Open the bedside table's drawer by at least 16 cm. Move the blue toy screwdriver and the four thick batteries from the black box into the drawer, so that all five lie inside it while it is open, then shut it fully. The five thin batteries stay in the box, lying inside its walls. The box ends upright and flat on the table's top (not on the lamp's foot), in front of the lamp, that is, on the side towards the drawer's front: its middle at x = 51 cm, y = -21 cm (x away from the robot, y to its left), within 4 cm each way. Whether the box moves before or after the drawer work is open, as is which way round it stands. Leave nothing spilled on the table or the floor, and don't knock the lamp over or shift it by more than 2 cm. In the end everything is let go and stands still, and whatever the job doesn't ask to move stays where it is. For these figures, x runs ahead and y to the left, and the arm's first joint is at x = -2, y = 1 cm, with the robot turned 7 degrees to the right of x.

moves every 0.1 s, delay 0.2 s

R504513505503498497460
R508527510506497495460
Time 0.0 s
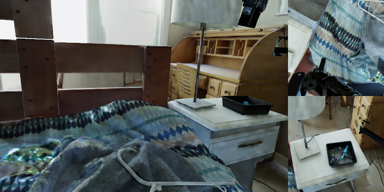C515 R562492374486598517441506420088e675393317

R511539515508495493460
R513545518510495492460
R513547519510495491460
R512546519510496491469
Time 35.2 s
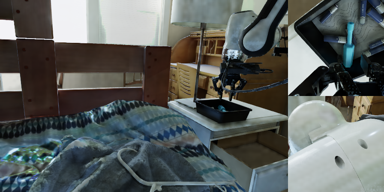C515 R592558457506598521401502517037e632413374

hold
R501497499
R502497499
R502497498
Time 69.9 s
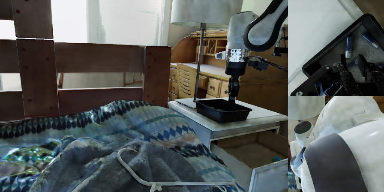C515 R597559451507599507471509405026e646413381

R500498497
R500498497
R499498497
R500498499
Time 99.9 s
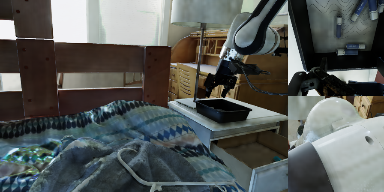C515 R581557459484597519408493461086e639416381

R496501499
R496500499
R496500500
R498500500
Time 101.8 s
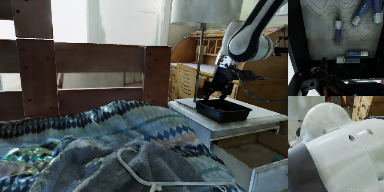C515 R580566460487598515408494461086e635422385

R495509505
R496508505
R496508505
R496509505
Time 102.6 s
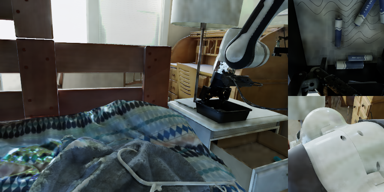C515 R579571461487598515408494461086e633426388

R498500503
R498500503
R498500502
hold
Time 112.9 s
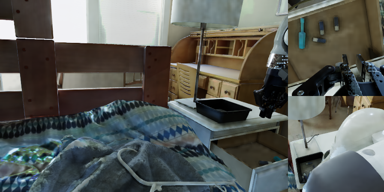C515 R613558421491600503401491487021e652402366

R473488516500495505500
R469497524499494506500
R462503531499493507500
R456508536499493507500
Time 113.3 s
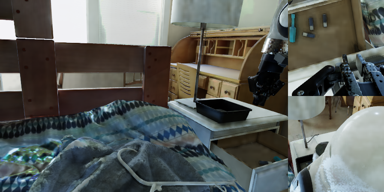C515 R606550421488599504402488481021e653398360

R453513538498493508500
R452517539498493508500
R454518538498493508500
R458517536498494507500
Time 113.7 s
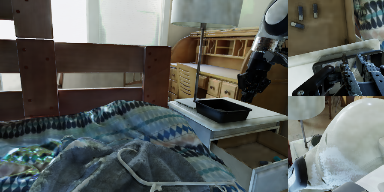C515 R596550428483598502405484473021e651401365

R463516532498496507500
R471512525498498505500
R475510523499498505500
R477508521499498504500
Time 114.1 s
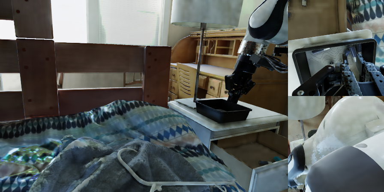C515 R588554434478598499408479468021e650406373

R478507519499498504500
R480507518499499504500
R481507518500499504500
R482508517500499504500
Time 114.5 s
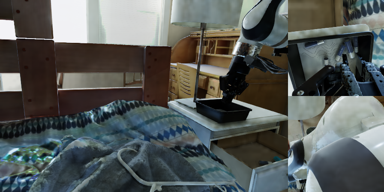C515 R584554437477597498409478466021e649408377

R482508517500499504500
R483507517499499504500
R486506515499500503500
R488506514
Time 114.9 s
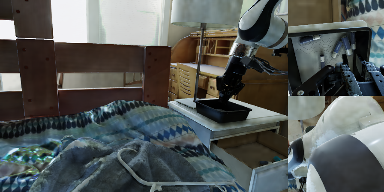C515 R582555439476597498410476464021e648410378

R490505513
R491505511
R492505511
R492504511
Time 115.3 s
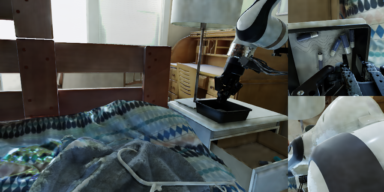C515 R581556439475597497410476464021e648411380

R493504510
R495504507
R497503504
R498501501
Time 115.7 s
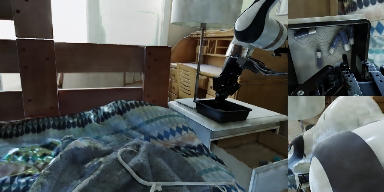C515 R579556442474596497410474465021e648412381

hold
R500498499
R501498499
R502498499
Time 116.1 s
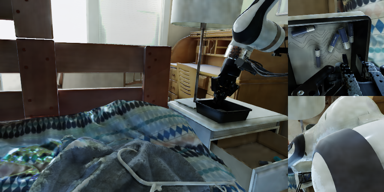C515 R578557442473596497410473465021e648413383

R502498499
R502498499
R502498499
R502498499
R502498499
R499509499500497499500
R497518498500495498500
R495523498500495498500
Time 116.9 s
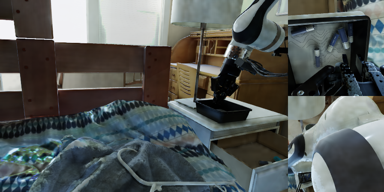C515 R578557442473596497411474464021e648414383

R494528498499496498500
R492528501
R491526504
R491523506
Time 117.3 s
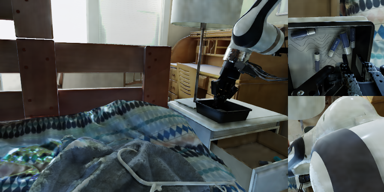C515 R578561440476597495412476460021e647415384

R492518507
R493516507
R493516506
R493517506
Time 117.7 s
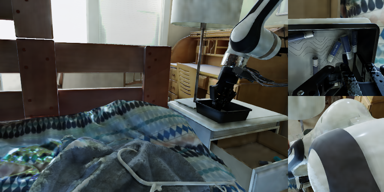C515 R577565440476597494412475460021e645418386

R493517505
R493515506
R494513506
R495510506
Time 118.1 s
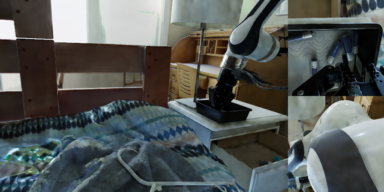C515 R577567440476597494412475459021e645420388

R495509506
R496508506
R496508505
R496508504
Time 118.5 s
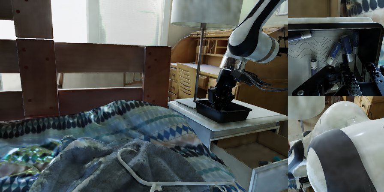C515 R576568440476597494412475459021e644421388

R497506503
R498504502500501500479
R499501501500501500479
R499499500500500500483
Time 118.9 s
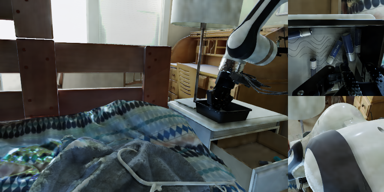C515 R575570441476597495412476459018e643422389

R500499499500500500485
R500499499500500500485
R501499499500500500485
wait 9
R500498501
R500497504
R498496509
R497495513
R497495513
R498497513
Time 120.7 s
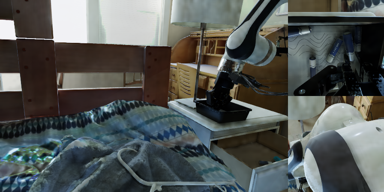C515 R575570443475597496412476459015e643422389

R499498511
R499499511
R499500510
R499501510
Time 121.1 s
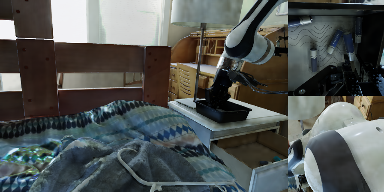C515 R574568446475597497412476459015e643422389

R499502510
R499503510
R499503508
R499503506
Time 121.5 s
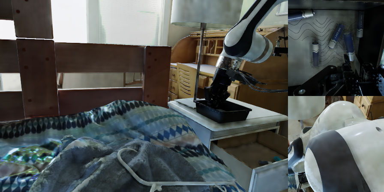C515 R574567448475597497412476459015e643423390

R499503503
R499503502
R499502502
R499502502
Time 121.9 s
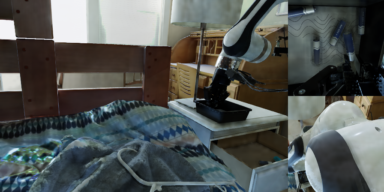C515 R574568449475597496412476459015e643423390

hold
hold
hold
hold
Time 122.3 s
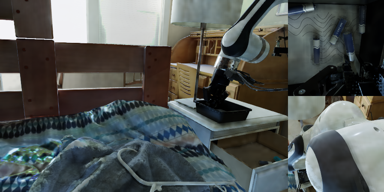C515 R574568450475597495412476460015e643424391

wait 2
R506486495502500501490
R511474491503500501490
R520456483505500502490
R527440475507500503490
R533444464505506502490
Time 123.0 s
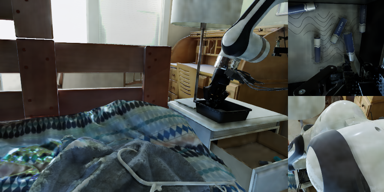C515 R575566450475597496412476459015e645421388

R537454456503513499490
R538470449502518497490
R537482447501522496490
R535488446500524496490
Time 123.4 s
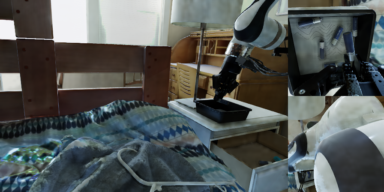C515 R582553443474597500410476465015e649411379

R535489448500525496490
R536490451500526496490
R537490453500527496490
R536495456500529495490
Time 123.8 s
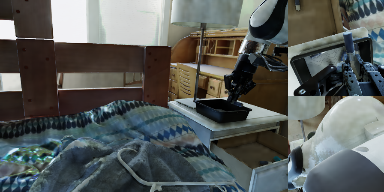C515 R590552429478598502403479485015e650403369

R535501459500530495490
R531512465501528496490
R528522471501526496490
R523532480501523497490
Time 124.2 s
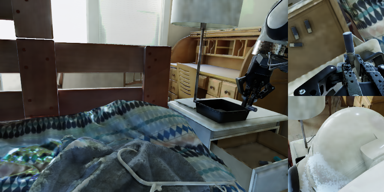C515 R599554418485599505402484511015e648400363

R517540487500521497490
R512547494500520497490
R509551499500519497490
R506553503500518498490
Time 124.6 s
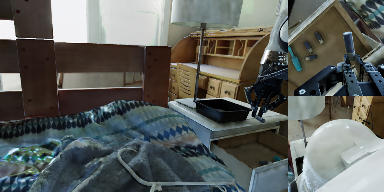C515 R604563412490599506406488531015e643404366

R504554506500518498490
R504554507500518498490
R504554508500518497490
R504554507501518497490
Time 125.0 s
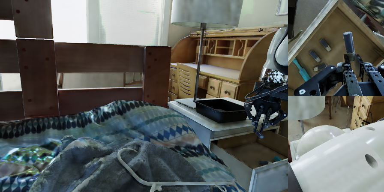C515 R606577412493600505411491545015e635413375

R503554507501519497490
R502554506502515498490
R501553505502510499490
R501539505502507499490
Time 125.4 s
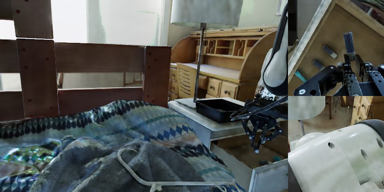C515 R607592412497600504419495558015e628425384

R501536504502505500490
R500531505502505500490
R500528504503504501490
R500522504503504501490
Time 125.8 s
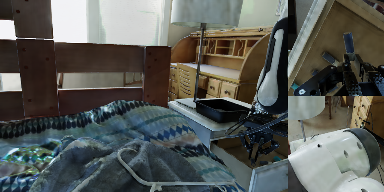C515 R607604413498600504420496560015e624437389

R500519502502504501490
R499516501502503501490
R499514502502503501490
R499512501502503501490
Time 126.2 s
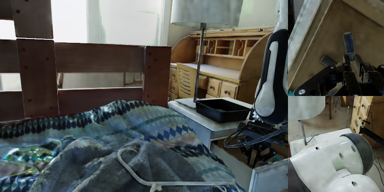C515 R608610413498600505420496560015e622443392

R499511501502503501490
R499511501502503501490
R499510501502503501490
R499508500502503501490
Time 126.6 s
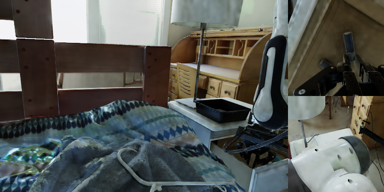C515 R608613413499600505421496561015e622447393

R499505500502503501490
R500502500502503501490
R500500500502503501490
R500499500502503501490
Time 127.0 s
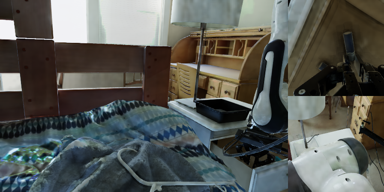C515 R607616413499600505421496561015e621449394

R500499499501502501514
R501499498500502501514
R502499498500501500514
R502499499500501500505
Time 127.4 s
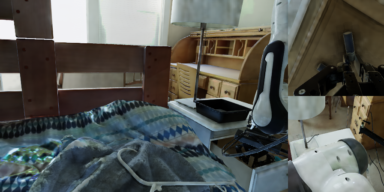C515 R607616414498600506422494562024e621450394

R502499498
R501499498
R501499498
hold
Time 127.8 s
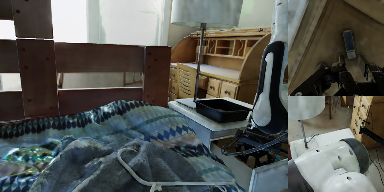C515 R607616414497600506422494563029e622450394

hold
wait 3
R501476499
R502454498
R504436496499497498472
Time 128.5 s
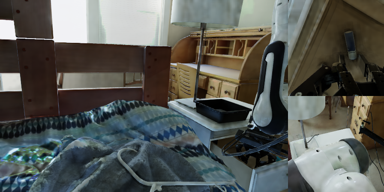C515 R607616413498600507422494563029e622447393

R505426495498493497471
R507428492497486493475
R510435491496481489485
R511441490496478487495
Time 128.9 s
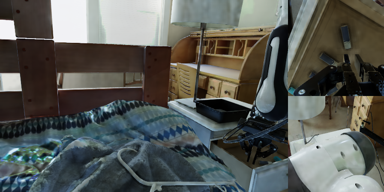C515 R608601414499600507420495559006e622435386

R510446490495477486500
R510452488495476486500
R511455488495476486500
R516462483495476487500
